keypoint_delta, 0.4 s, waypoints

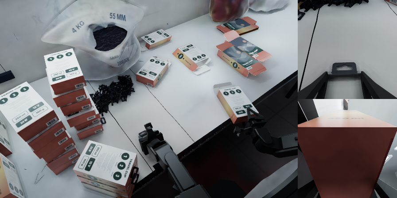R 483 805 601, -13 0 99, 0 -100 0, 55. L -22 821 486, -43 50 76, 87 0 49, 52. Camera 832, 0 75 66, 100 1 0

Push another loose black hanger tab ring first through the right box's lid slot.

R500488500500495500500504500 L500491500495499498503498503
